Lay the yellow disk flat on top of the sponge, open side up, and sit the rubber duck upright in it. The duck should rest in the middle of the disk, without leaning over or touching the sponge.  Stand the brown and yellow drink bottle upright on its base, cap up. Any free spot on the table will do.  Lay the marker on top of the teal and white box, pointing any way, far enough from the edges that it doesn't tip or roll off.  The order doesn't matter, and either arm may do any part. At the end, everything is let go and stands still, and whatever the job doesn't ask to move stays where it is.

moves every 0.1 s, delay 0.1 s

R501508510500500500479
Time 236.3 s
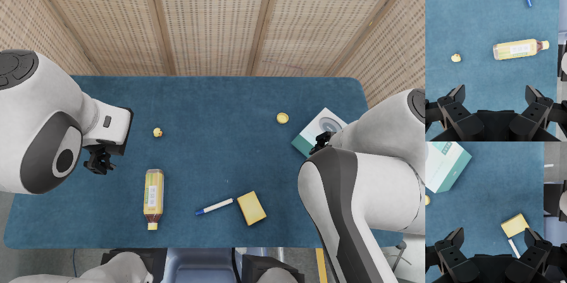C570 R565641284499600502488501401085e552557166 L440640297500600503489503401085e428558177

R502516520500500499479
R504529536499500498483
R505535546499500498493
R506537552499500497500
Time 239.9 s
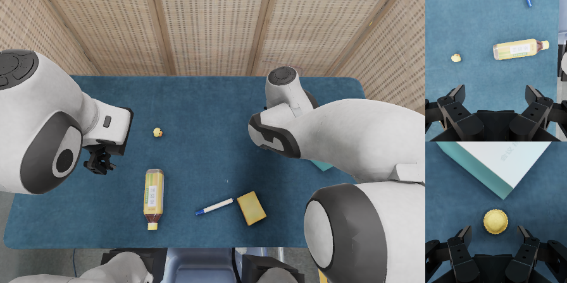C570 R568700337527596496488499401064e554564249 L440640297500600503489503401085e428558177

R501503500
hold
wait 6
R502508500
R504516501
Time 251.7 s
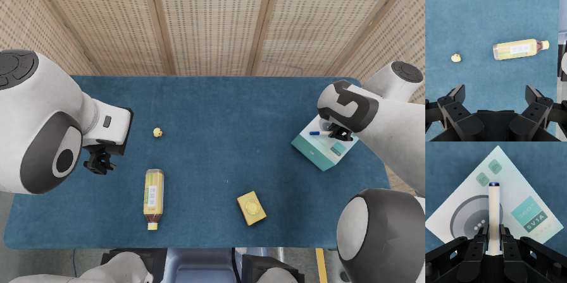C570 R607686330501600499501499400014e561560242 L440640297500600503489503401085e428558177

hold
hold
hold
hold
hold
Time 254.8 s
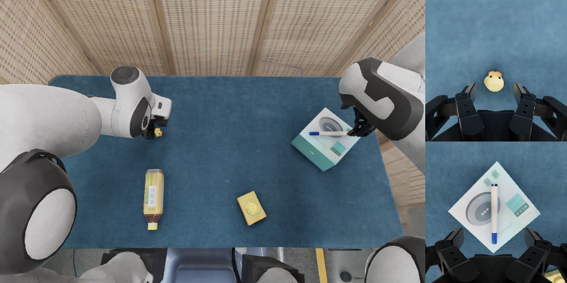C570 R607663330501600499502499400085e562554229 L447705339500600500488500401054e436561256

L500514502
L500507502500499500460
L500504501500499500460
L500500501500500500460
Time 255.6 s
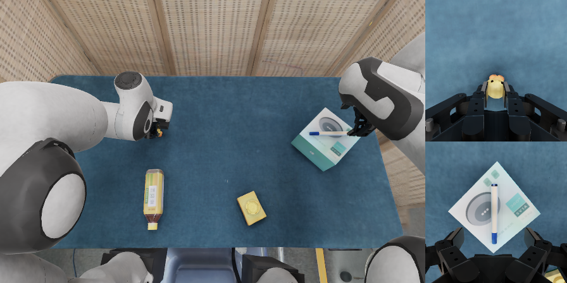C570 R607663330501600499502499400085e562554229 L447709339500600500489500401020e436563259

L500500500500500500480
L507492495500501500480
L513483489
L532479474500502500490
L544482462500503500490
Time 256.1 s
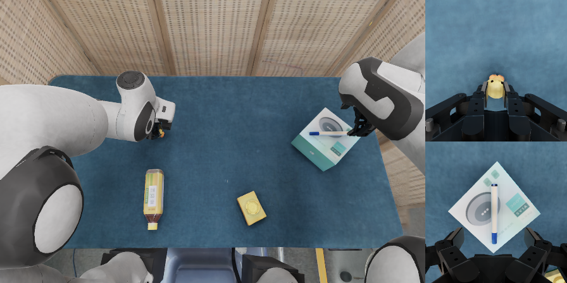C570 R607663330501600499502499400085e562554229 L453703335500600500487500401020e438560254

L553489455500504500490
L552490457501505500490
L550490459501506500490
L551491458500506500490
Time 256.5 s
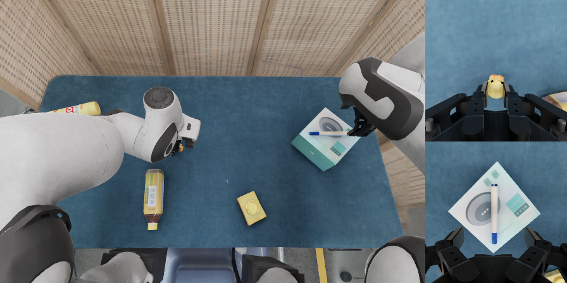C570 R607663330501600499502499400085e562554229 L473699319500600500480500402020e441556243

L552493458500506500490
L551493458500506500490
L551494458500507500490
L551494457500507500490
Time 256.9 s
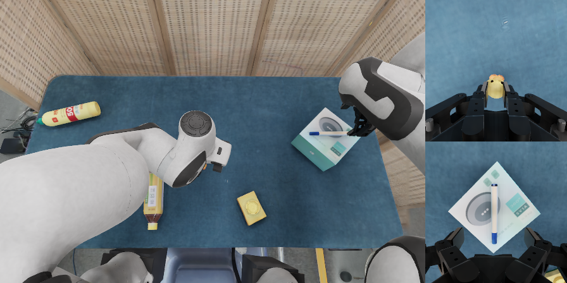C570 R607663330501600499502499400085e562554229 L495696301500600500470500405020e445553235

L552495458500506500490
L552496458500506500490
L552497459500505500490
L551500461500505500490
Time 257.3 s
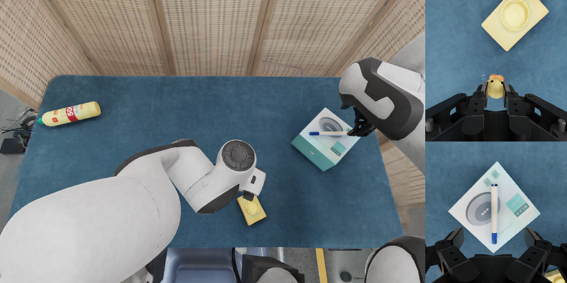C570 R607663330501600499502499400085e562554229 L520694280500600500460500408020e450553231

L543503467500504501490
L537504472500502501490
L525506483
L517508488
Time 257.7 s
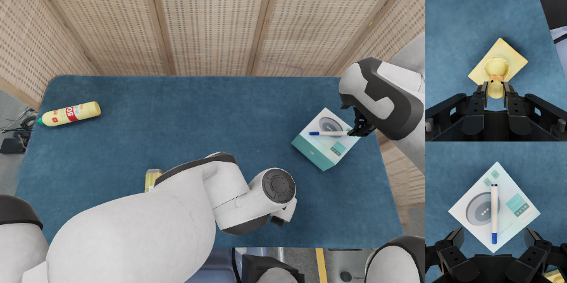C570 R607663330501600499502499400085e562554229 L534695269500600500456500410020e455555232

L506506496
L503502500
hold
hold
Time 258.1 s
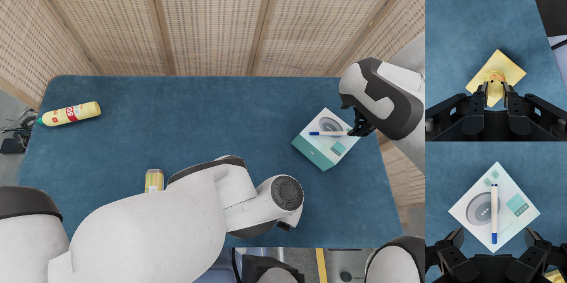C570 R607663330501600499502499400085e562554229 L537697267500600500456500410020e458556234

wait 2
L500505500500501500490
L501510500
L502513500
L502512501
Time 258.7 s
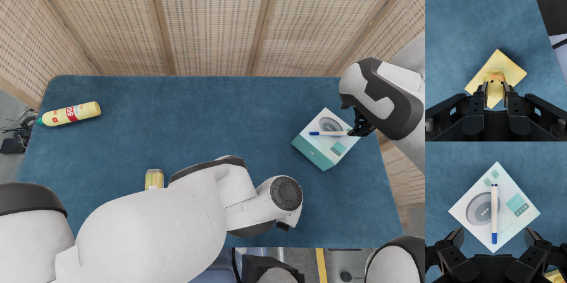C570 R607663330501600499502499400085e562554229 L537699267499600500456499410020e459557235

L502507501500500499518
L501504500500500499518
L500503500500500500518
L500502500500500500510
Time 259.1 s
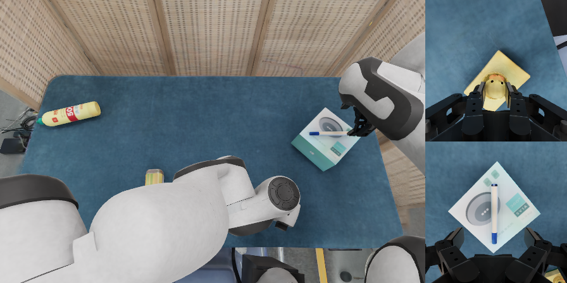C570 R607663330501600499502499400085e562554229 L537702267500600500456500410033e460558237

hold
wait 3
L500487500
L498473500
R486502496501498500500 L476462506500500501540
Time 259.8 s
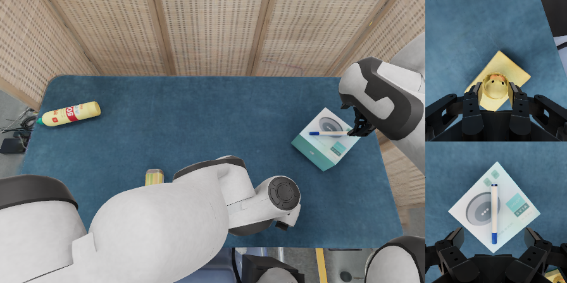C570 R607663330501600499502499400085e562554229 L538700267500600500456500410038e459557235

R473505492501496500500 L455462512500500501540
R453509484502492499500 L438471518499500500540
R445510480503489498500 L438476517499501499534
R439511478503486498500 L438480516499501500525
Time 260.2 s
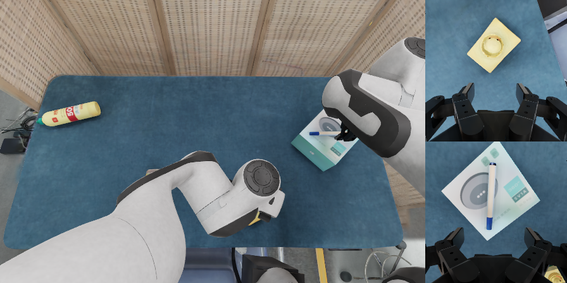C570 R594665326501600500511500401085e561552223 L520686273500600500456500410065e445551220

R439510479503485498500 L437481517500500500516
R441510479503484497500 L436482518500500500506
R440510479504483497500 L437483518
R440511478504482497500 L437484517
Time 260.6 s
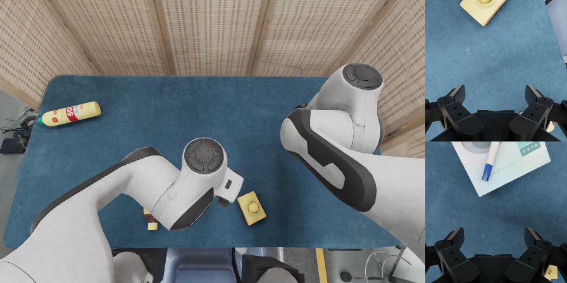C570 R568670317504600504534503406085e560550211 L494678281500600500456500410085e433550205

R441510479504481497500 L437484518
R440510480504480497500 L436484518
R439510480505480498500 L436484518
R440510480504480497500 L436485518
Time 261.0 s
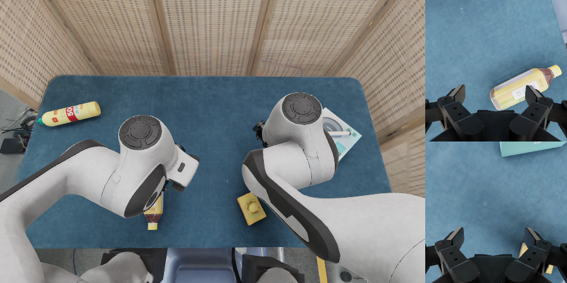C570 R539675308506599512564506423085e559549205 L464670290500600500456500410085e425552193

R441511479504480497500 L436485518
R440510480504480497500 L437485518
R440511480504479497500 L438484519
R440512480504480497500 L438484518
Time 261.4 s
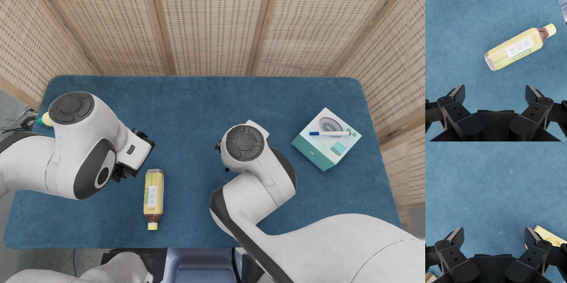C570 R517678300506598519582505444085e556549204 L441665297500600500456500410085e424553190

R440511481504480498500 L439484518
R440511481503481498500 L447486516
R441511482503482497500 L455488514
R439511482503483497500 L469491510
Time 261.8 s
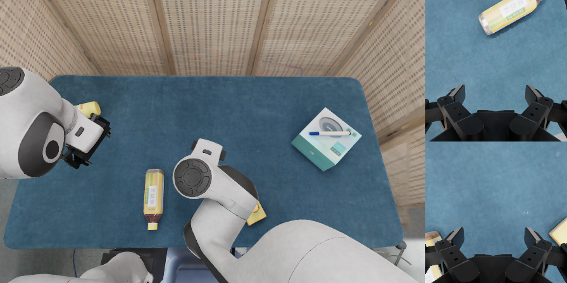C570 R492683291503597525596504471085e548550209 L417659304500600500456500410085e424552193

R439511482503484498500 L476493507
R441512482503486498500 L490496503
R442512483503488498500 L497499500
R451512485502491498500
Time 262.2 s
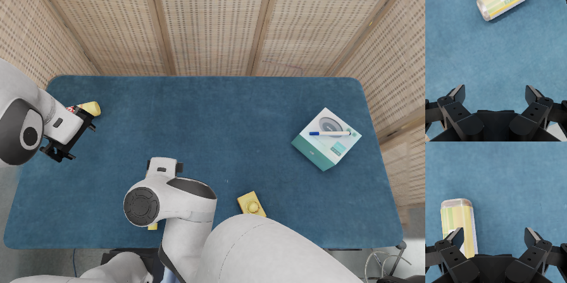C570 R466688283500596529600501494085e538552217 L409656307500600500456500410085e423551196

R459511488501493499500
R474509492501495500500
R482509493
R493505497
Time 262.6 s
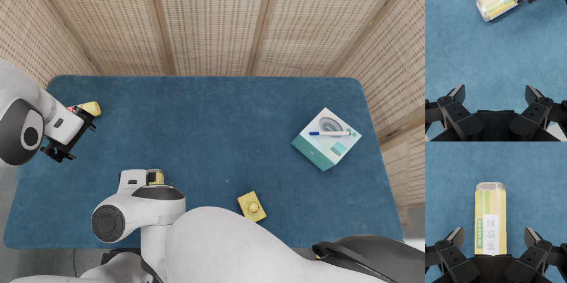C570 R451693277499595531600500504085e530556223 L409656307500600500456500410085e423551196

R497501500
hold
hold
hold
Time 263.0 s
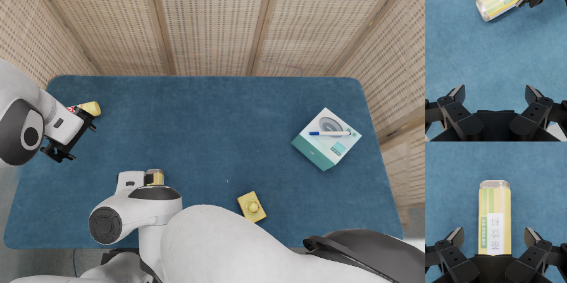C570 R450693277499595531600500504085e528557225 L409656307500600500456499410085e423551196

hold
R501512498
R501525497
R500537496
R498536497
R497525499
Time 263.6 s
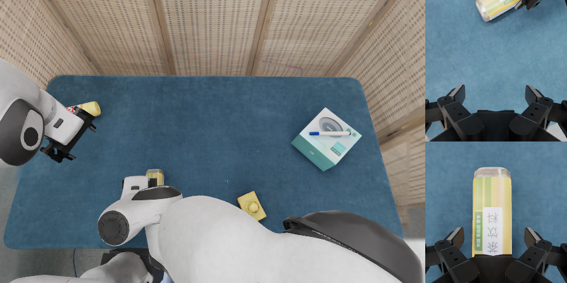C570 R451704276499595530600500504085e524560229 L409656307500600500456500410085e423551196

R498518498
R499509500501500500460
R499505500500499500460
R498501500500500500460
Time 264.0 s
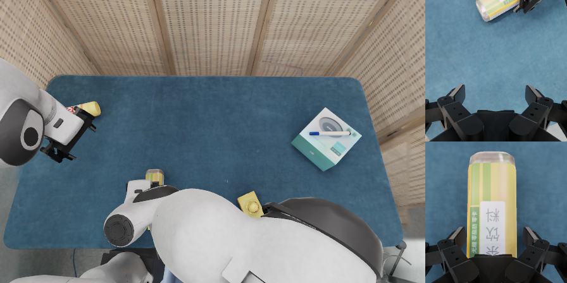C570 R451710275499595531600499504076e520564233 L409656307500600500456500410085e423551196

R499500500500500500460
R500501500500500500460
R500501499500500500460
R500501500500500500460
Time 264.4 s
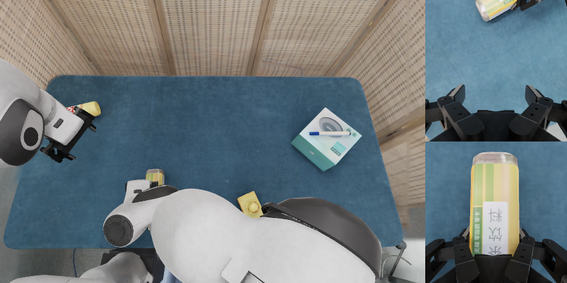C570 R450710275499595531600500505055e520564233 L409656307500600500456500410085e423551196

R502490501499500500460
R504479503498501500490
R507472506490502501490
R506476507487502502490
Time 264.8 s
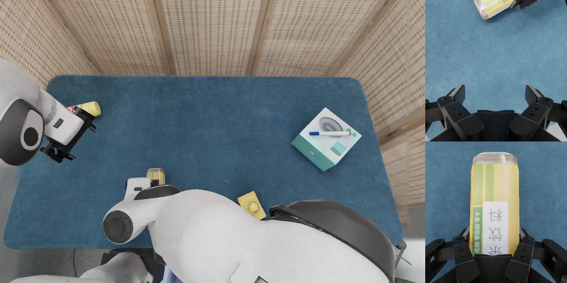C570 R451706276499596528600500503055e523562232 L409656307500600500456500410085e423551196

R507481508482502503490
R505485504486502502490
R505478505479503503490
R507475507472504504490
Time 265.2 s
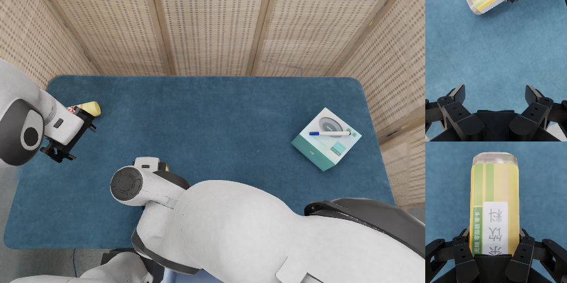C570 R455699279497600506600503499055e531560234 L409656307500600500456500410085e423551196

R509474510464505506490
R508475515465505507490
R506480510467504506490
R505480508468504506490
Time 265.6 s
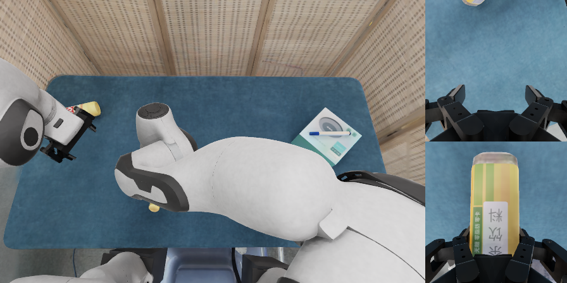C570 R460690283488588455599507487055e539564245 L409656307500600500456500410085e423551196

R508478512468505505490
R510478515468505505490
R512483516468504505490
R513485518469504505490
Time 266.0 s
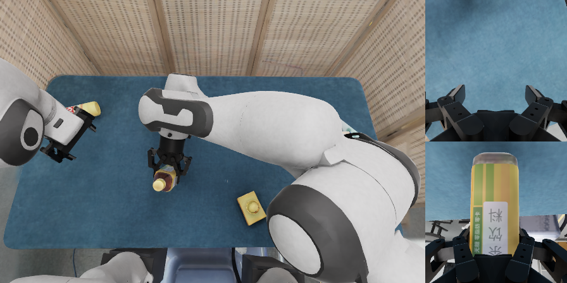C570 R465684287479562424597505477055e543576261 L409656307500600500456500410085e423551196

R511496517474504504490
R508504514479504504490
R502511507486502502490
R499510503491501502490
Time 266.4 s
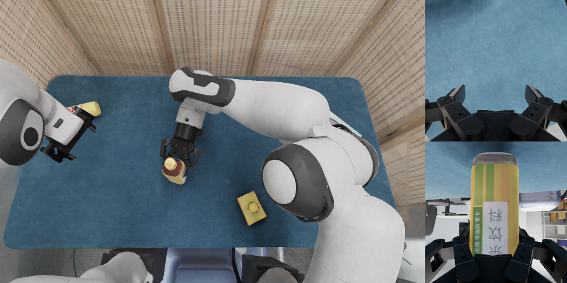C570 R470686292472531409596500471055e547595275 L409656307500600500456500410085e423551196

R498505503
R499501501
R500499501
R499499501
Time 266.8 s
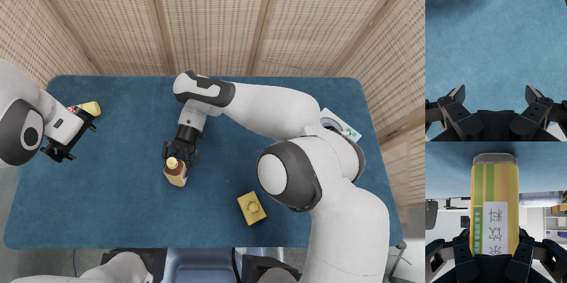C570 R470690292471526408595500470055e547602277 L409656307500600500456500410085e423551196

R499498501
R499498501
R499498501
R499498501
R499498501
R499498501
R499498501
hold
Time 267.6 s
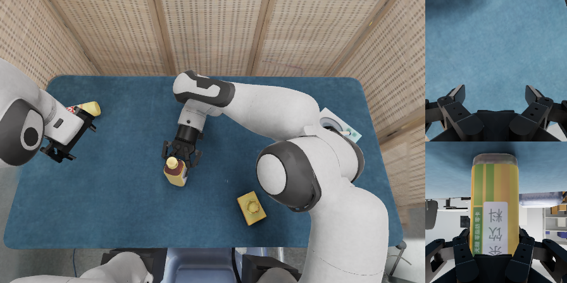C570 R470690293471526408595500470055e547602278 L409656307500600500456500410085e423551196

hold
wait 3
R500500500500500500530
R500500500500500499530
R500500500500500499530
